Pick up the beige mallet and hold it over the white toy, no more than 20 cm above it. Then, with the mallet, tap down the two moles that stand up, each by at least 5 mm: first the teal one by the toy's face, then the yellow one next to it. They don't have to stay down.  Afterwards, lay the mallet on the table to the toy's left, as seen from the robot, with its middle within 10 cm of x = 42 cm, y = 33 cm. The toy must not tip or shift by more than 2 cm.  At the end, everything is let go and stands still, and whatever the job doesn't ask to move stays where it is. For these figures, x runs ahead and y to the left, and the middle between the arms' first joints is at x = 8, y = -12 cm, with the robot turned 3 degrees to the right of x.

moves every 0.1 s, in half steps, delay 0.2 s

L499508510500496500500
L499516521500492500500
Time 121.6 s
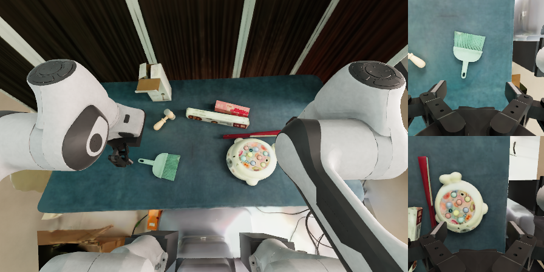C564 R563634295501600500499500400085e562551176 L442634299500600499496499400085e437550181

L499534542500486500500
L499544554500482500500
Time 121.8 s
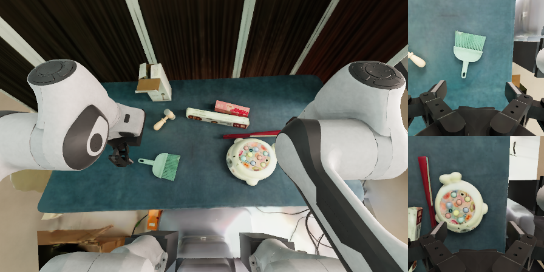C564 R563634295501600500499500400085e562551176 L441635301500600499498499400085e437549184

L500540550500484500500
L500536547500484500500
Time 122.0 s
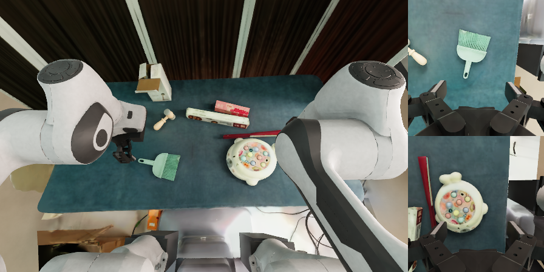C564 R563634295501600500499500400085e562551176 L441640306500600499505499400085e438547190

L499536551500482500500
L498544555500482500500
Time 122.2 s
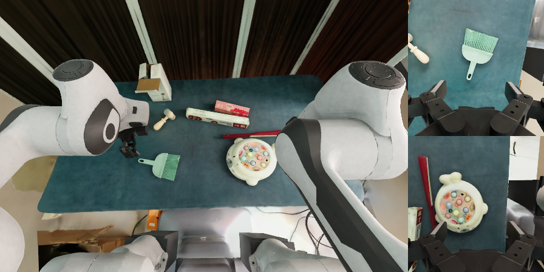C564 R563634295501600500499500400085e562551176 L441643310500600499511499401085e438544197

L498548558500482500500
L499542557500480500500
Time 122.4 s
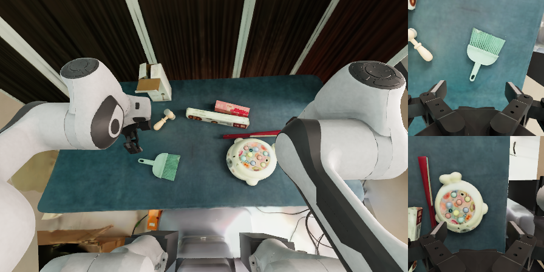C564 R563634295501600500499500400085e562551176 L441649317500600499519499402085e439543206

L499540554500482500500
L499544557500482500500
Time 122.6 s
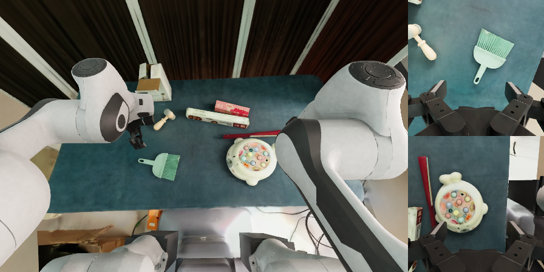C564 R563634295501600500499500400085e562551176 L441654323500600499526499404085e439542214

L499544557500480500500
L498542555500482500500
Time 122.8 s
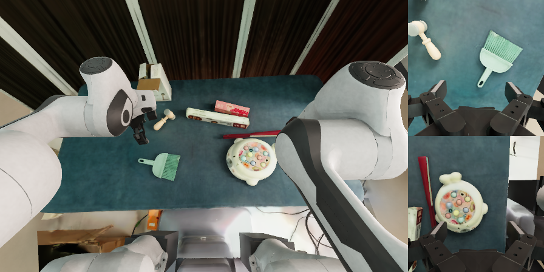C564 R563634295501600500499500400085e562551176 L441658328500600499533499406085e439542222

L498544555500482500500
L498544555501480501500
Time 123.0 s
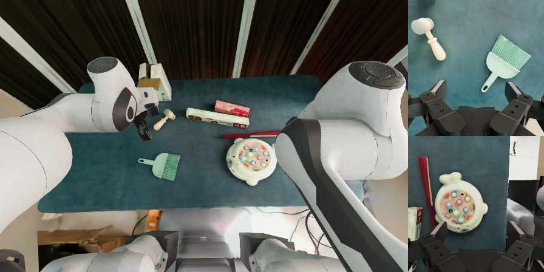C564 R563634295501600500499500400085e562551176 L440662333500600499538499407085e438543228

L498544555501482501500
L498544558500482500500
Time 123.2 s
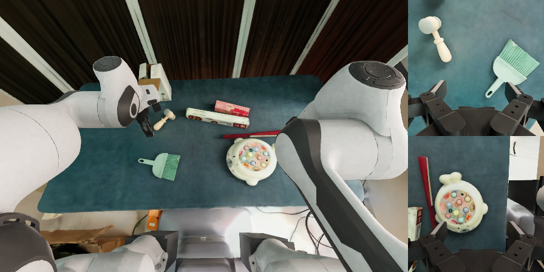C564 R563634295501600500499500400085e562551176 L440667338500600500545499411085e438544235

L496544557500480500500
L495544555499482501500
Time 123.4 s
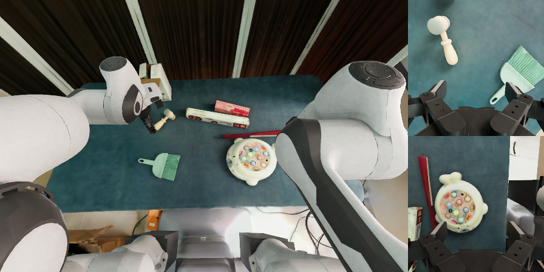C564 R563634295501600500499500400085e562551176 L440671344500600500551500414085e437547243

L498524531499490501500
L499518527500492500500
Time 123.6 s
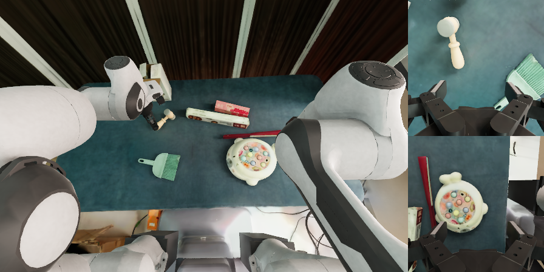C564 R563634295501600500499500400085e562551176 L440676349500600500557499417085e437549249

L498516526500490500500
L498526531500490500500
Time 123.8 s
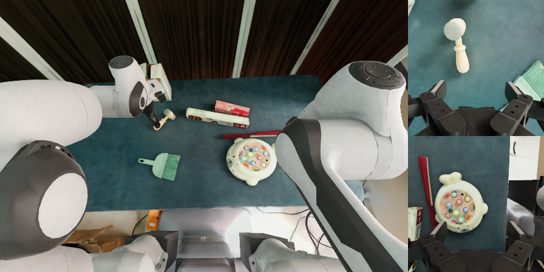C564 R563634295501600500499500400085e562551176 L440678352500600500559499420085e437551253

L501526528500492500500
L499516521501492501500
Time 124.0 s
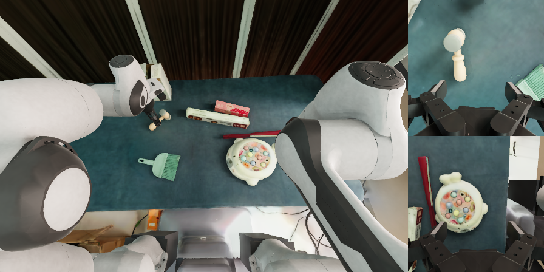C564 R563634295501600500499500400085e562551176 L439680354500600499562499421085e437552256

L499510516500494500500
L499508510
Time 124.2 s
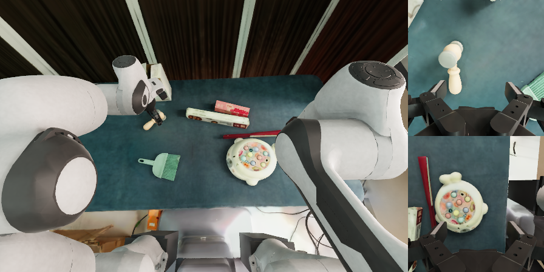C564 R563634295501600500499500400085e562551176 L440682357500600500564499423085e437554258

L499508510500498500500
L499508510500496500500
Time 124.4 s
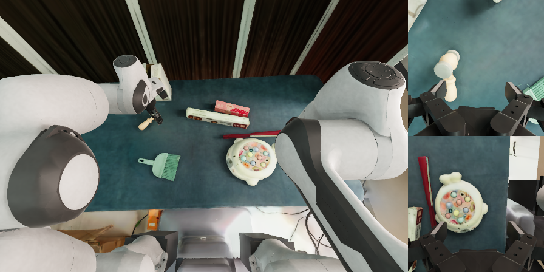C564 R563634295501600500499500400085e562551176 L439683358500600500565499424085e437554259

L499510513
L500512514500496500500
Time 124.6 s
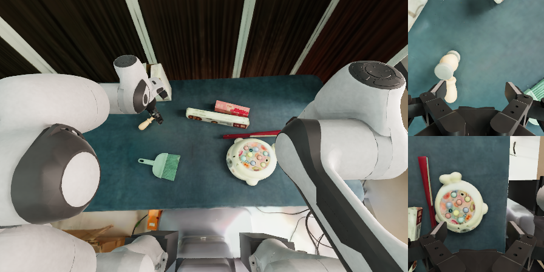C564 R563634295501600500499500400085e562551176 L439683358500600500566500424085e436555260

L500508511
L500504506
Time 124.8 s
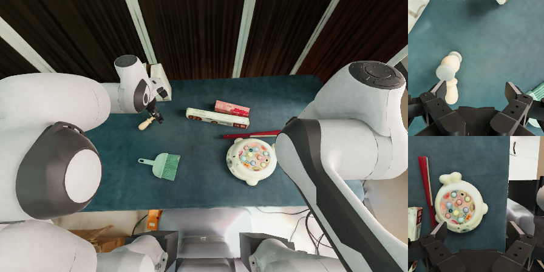C564 R563634295501600500499500400085e562551176 L439684360500600500566499425085e436556261

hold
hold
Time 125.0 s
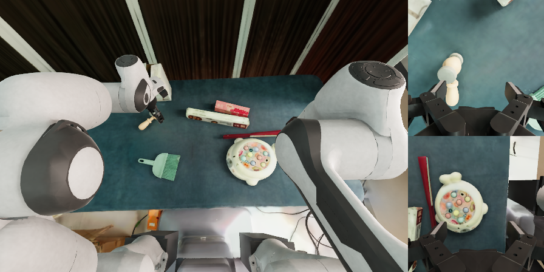C564 R563634295501600500499500400085e562551176 L439684360500600500567499425085e436556262

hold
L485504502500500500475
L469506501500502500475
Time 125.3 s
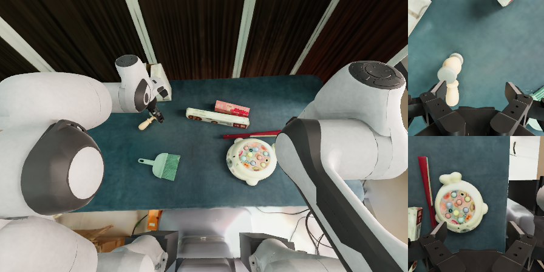C564 R563634295501600500499500400085e562551176 L439684360500600500567499426085e436556262

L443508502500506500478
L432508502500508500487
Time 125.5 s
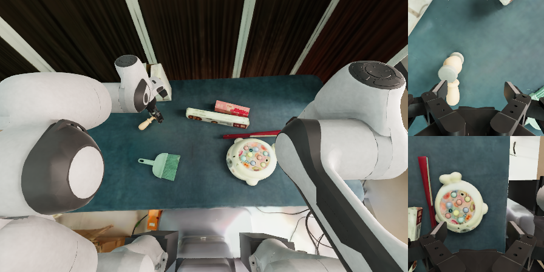C564 R563634295501600500499500400085e562551176 L435685360500600500566500425069e435556262

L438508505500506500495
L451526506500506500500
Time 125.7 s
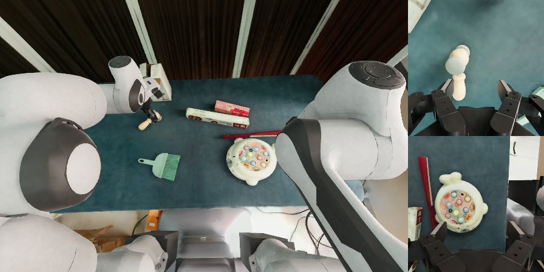C564 R563634295501600500499500400085e562551176 L427686360500600499564500423060e433557263

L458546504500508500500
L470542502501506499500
